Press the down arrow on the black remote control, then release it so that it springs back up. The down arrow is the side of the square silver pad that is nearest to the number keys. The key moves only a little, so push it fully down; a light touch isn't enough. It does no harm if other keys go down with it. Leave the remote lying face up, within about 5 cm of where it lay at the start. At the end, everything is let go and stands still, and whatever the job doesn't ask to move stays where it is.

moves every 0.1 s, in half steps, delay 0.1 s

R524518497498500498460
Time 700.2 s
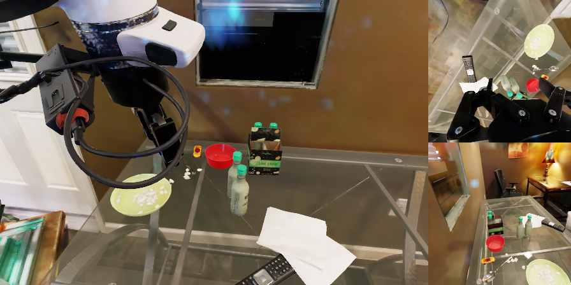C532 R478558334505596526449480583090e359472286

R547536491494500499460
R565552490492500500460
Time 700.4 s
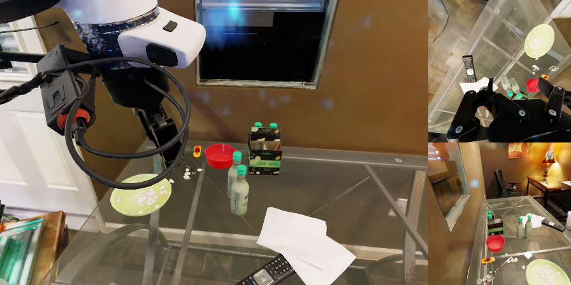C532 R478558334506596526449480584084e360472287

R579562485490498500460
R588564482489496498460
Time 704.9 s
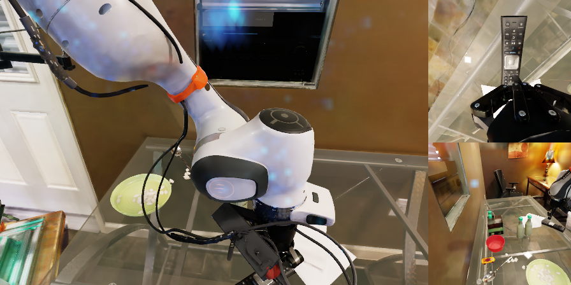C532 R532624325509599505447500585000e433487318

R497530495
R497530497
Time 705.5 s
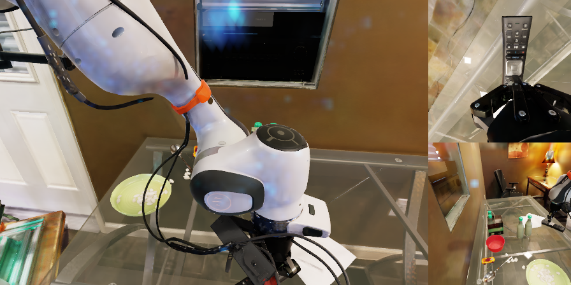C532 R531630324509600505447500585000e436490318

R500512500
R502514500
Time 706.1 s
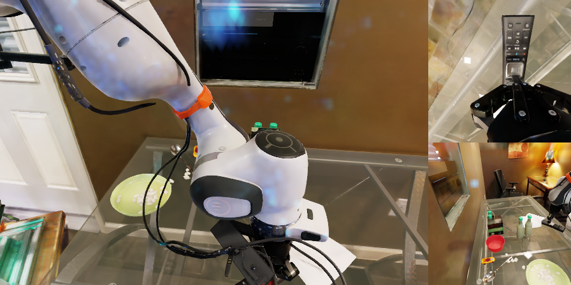C532 R531632324509599505447500585000e437491318

R502510500
R500510500
R500510498
R500510498
R498510498
R498510498
R498508498
R498508498
R498510498
R498510498
R498508498
R498480498500500502540
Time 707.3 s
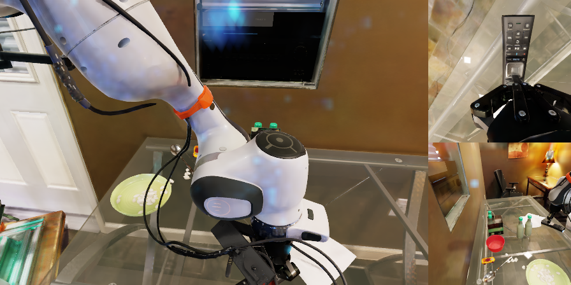C532 R531632324509599506447500585000e437491318

R498448498500500502540
R491408498500500502540
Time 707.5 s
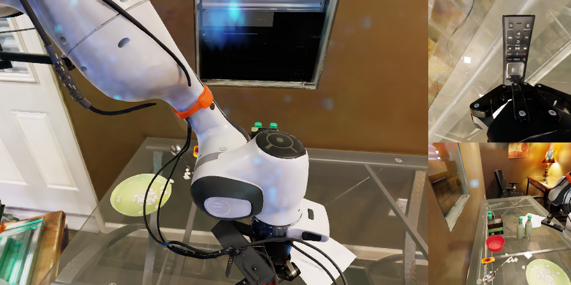C532 R532632324509599506447500585007e437491318

R483370498500500502540
R459344493499500504540
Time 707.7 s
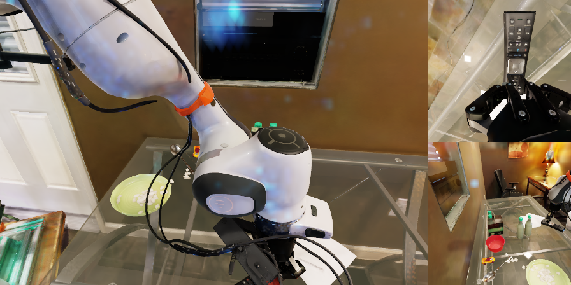C532 R533629324510599506447500585025e436490318

R439332491499502504540
R435372492497502507540
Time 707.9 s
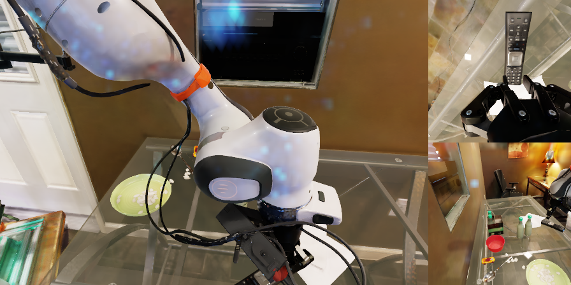C532 R534619324511599507446500584043e432486316

R435418494497504507540
R443460492497504507535
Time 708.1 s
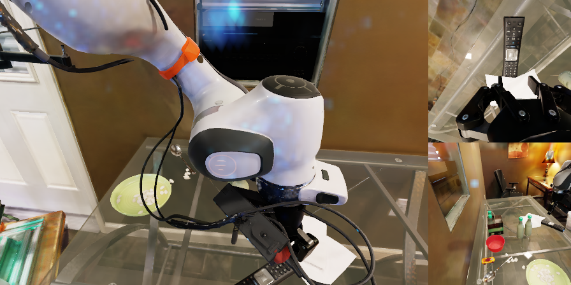C532 R533609324511599507446500584060e426481314

R451482491495504507526
R459490491495504507517
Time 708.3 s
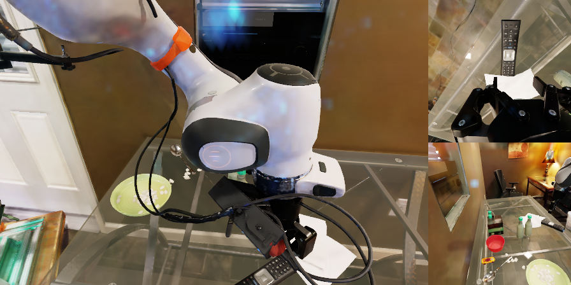C532 R531607324511599508446500584078e424480314

R463486492495504505508
R470482494497504505500
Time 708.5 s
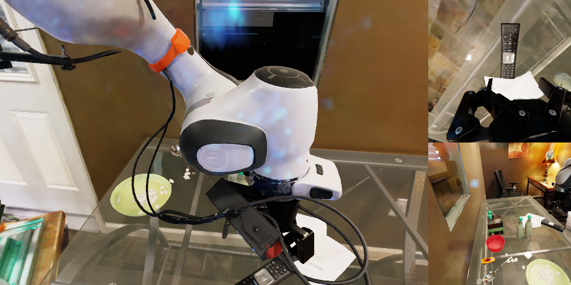C532 R529608324510599506446500584090e423479314

R477480499
R485484499
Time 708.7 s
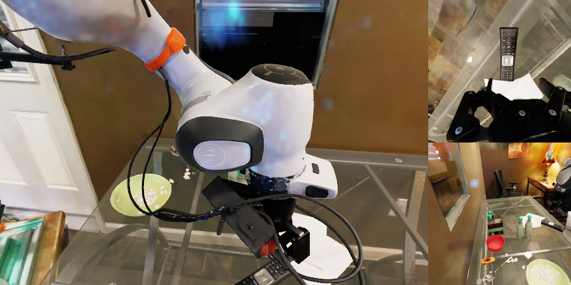C532 R527607323509599505447500585090e422478313

R494492499
hold
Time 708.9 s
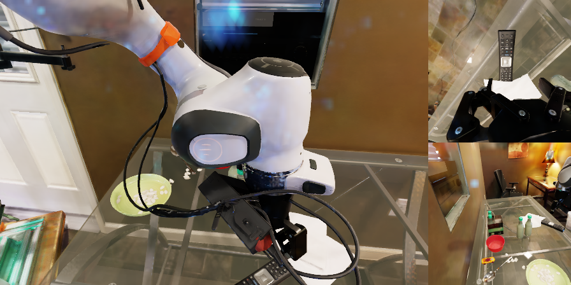C532 R526605323508599505447500585090e420477313

R504506499
R506506499
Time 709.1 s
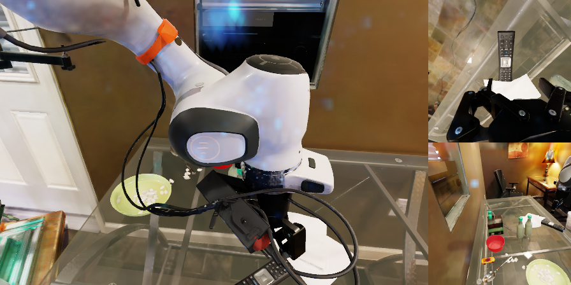C532 R525605323508599506447500585090e420477313

R506506501
R506506501
R506506501
R506506501
R508504500
R508504500
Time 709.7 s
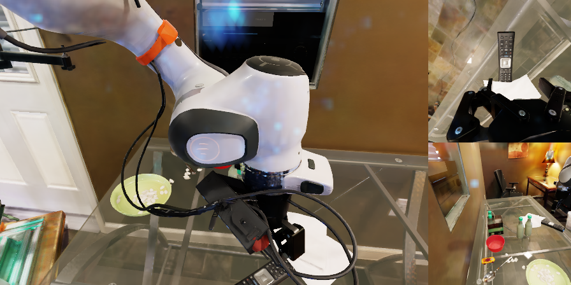C532 R525606323508600505447500585090e420477313

R508502500
R509500502
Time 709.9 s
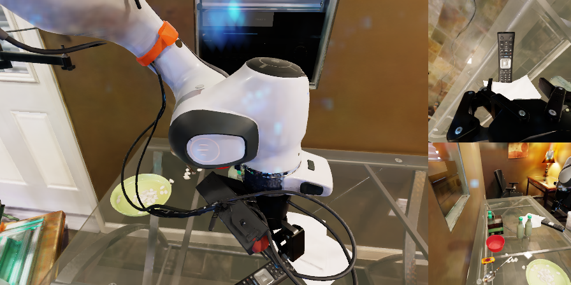C532 R525606323508600505447500585090e420477313

R509498502
R506498501
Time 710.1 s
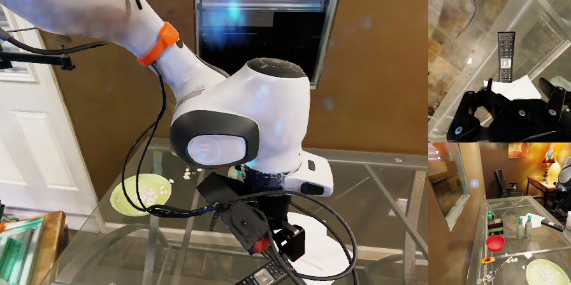C532 R525606323508600505447500585090e420477313

R504498501
hold
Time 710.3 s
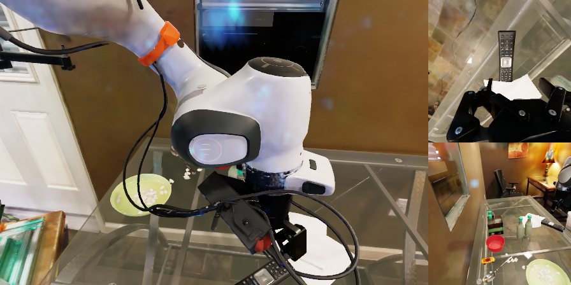C532 R526606323508600505447500585090e420478313

hold
hold
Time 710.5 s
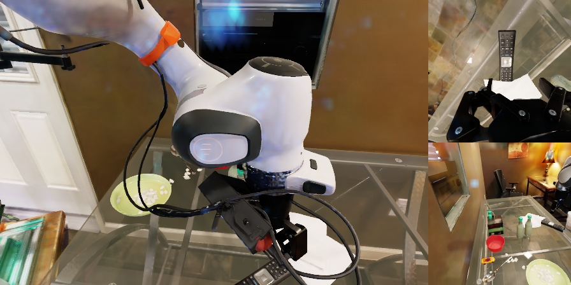C532 R526606323508600505447500585090e420478313

hold
hold
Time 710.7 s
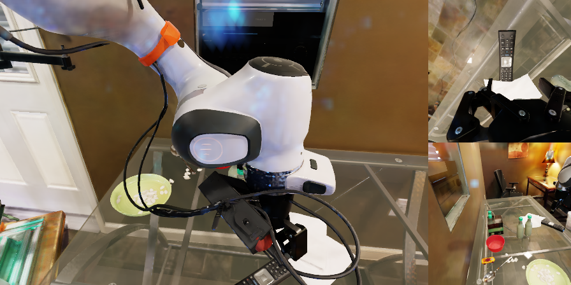C532 R526606323508600505447500585090e420478313

hold
hold
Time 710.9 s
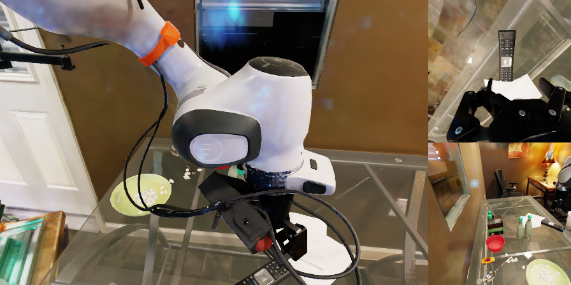C532 R526606323508600505447500585090e420478313

hold
hold
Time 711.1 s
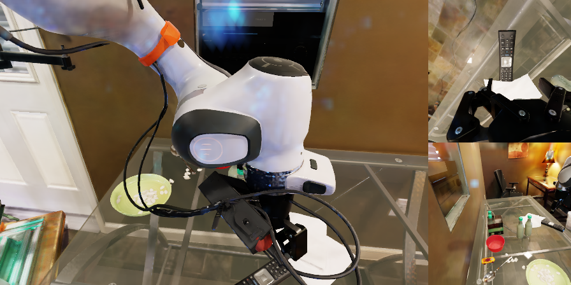C532 R526606323508600505447500585090e420478313

hold
hold
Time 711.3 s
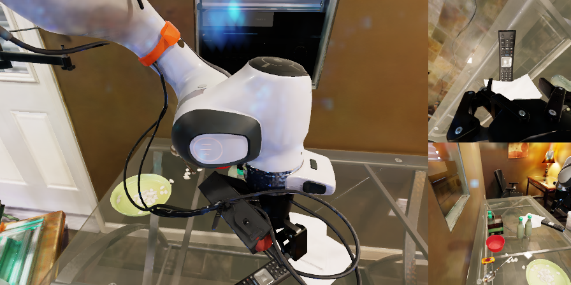C532 R526606323508600505447500585090e420478313

hold
hold
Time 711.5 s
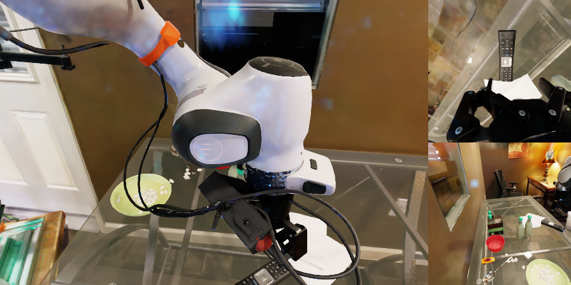C532 R526606323508600505447500585090e420478313

done
